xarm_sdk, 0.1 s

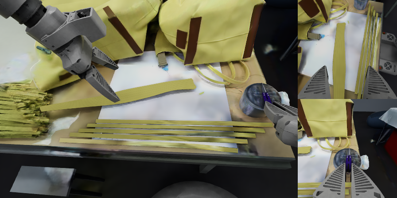R 503 -140 84, 77 -1 -64, -1 -100 1, 14. L 529 319 153, 9 -33 -94, -97 -26 0, 119. Camera 244 131 512, 53 17 -83, 12 -98 -13
right.set_servo_cartesian([502.8, -140.1, 83.7, 179.4, -50.1, -0.3])
right.set_gripper_position(102)
left.set_servo_cartesian([528.8, 319.4, 152.5, 179.8, -20.0, -75.2])
left.set_gripper_position(842)

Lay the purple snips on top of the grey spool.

right.set_servo_cartesian([503.7, -139.7, 83.3, 180.1, -50.6, -0.8])
right.set_gripper_position(230)
left.set_servo_cartesian([528.8, 319.4, 152.5, 179.9, -20.1, -75.1])
left.set_gripper_position(850)
